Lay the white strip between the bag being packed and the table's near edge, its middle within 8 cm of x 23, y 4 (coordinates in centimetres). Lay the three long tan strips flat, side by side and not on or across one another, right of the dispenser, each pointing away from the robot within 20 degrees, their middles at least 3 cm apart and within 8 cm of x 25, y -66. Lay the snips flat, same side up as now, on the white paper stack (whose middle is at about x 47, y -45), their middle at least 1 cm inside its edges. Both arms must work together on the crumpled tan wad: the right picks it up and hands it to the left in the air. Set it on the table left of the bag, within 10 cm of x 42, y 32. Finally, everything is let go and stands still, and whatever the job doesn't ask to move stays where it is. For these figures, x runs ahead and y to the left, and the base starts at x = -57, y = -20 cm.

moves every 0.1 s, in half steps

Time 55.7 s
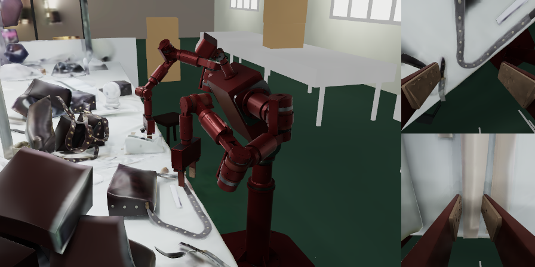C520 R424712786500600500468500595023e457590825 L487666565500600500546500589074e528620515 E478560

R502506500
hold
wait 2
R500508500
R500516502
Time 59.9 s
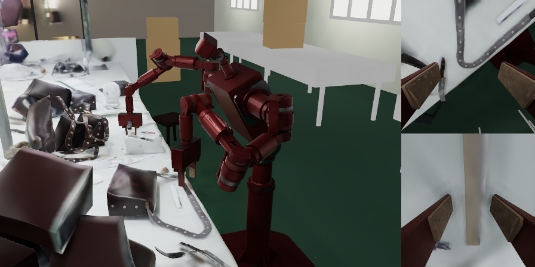C520 R392715812499600500400499502047e450600819 L487666565500600500546500589074e528620514 E478560

R502506502
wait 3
R500504500
R500506500
R500504500
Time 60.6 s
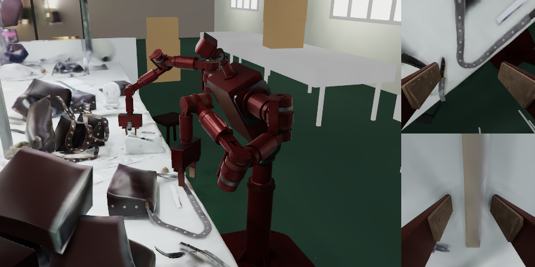C520 R391715812499600500400499502047e449601819 L487666565500600500546500589074e528620514 E478560

R500504500
R500506500
R500506500
R500504500
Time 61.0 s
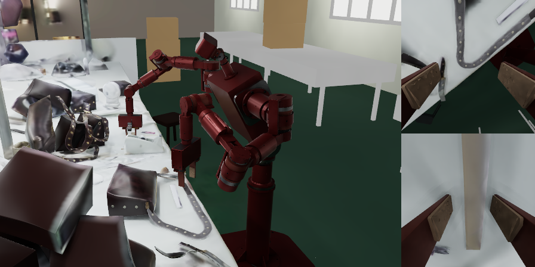C520 R392716812499600500400499502047e449602819 L487666565500600500546500589074e528620514 E478560

R500504500
R500500500
R500500500
R500500500
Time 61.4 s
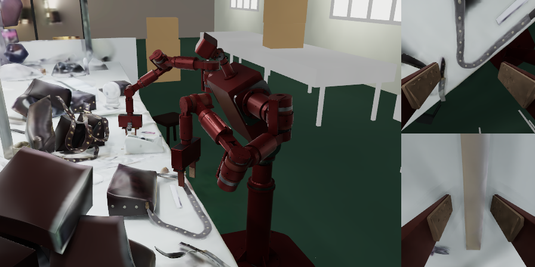C520 R391716812499600500400499503048e449602819 L487666565500600500546500589074e528620515 E478560

R500498500
R500496500
hold
hold
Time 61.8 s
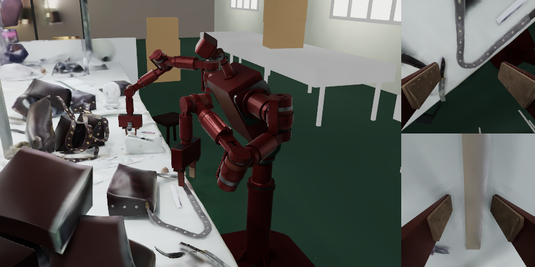C520 R392716812499600500400499502048e450601819 L487666565500600500546500589074e528620515 E478560

hold
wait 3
R500502500500500500460
R500502500500500500460
R500500498500500500487
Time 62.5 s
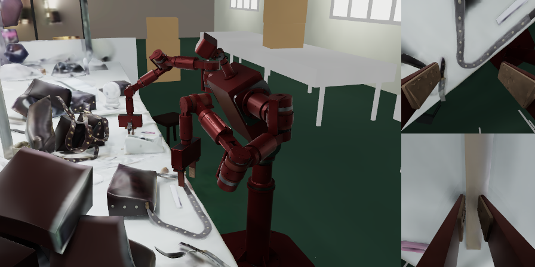C520 R392716812499600500400499502014e450601819 L487666565500600500546500589074e528620515 E478560

R500500498500500500494
R500500500500500500494
R500500500500500500494
R500476500
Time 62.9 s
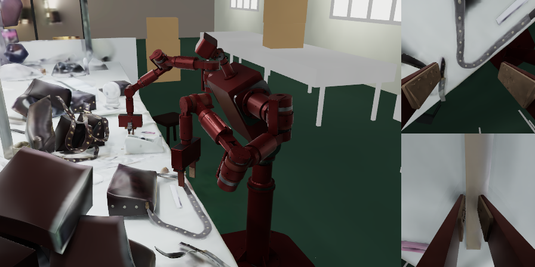C520 R392715812499600500400499502014e450600820 L487666565500600500546500589074e528620515 E478560

R500452498
R514456487500516500490
R531466477500532500490
R535470475500534500490
